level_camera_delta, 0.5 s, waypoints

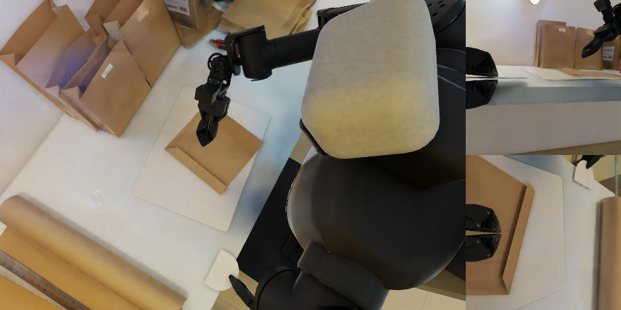R -92 874 296, -27 71 -65, -92 0 38, 0. L -1 933 -110, -66 13 74, 12 99 -7, 2. Camera 949, 0 96 28, 100 0 0

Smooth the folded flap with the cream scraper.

R502501501500500500500 L479440546493502488498
